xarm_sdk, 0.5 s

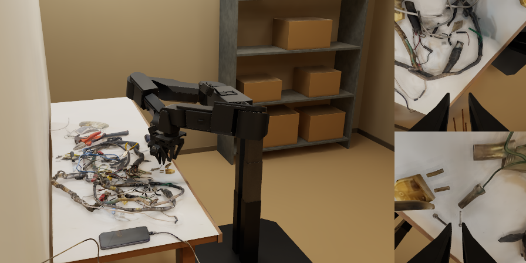R 420 9 25, -3 -1 -100, 85 -53 -2, 13. L 443 284 163, 0 -1 -100, -82 -57 1, 25. Base. Camera 795 1706 798, -28 -90 -34, -95 30 0
right.set_servo_cartesian([419.5, 8.6, 25.0, -179.1, 1.5, 57.8])
right.set_gripper_position(113)
left.set_servo_cartesian([443.3, 284.2, 163.1, 179.6, -0.2, -54.9])
left.set_gripper_position(211)
base.move(0.0, 0.0, 0.0)

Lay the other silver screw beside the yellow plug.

right.set_servo_cartesian([416.9, 11.9, 124.0, -179.5, 1.7, 59.1])
right.set_gripper_position(219)
left.set_servo_cartesian([443.1, 284.3, 163.2, 179.5, -0.3, -54.9])
left.set_gripper_position(217)
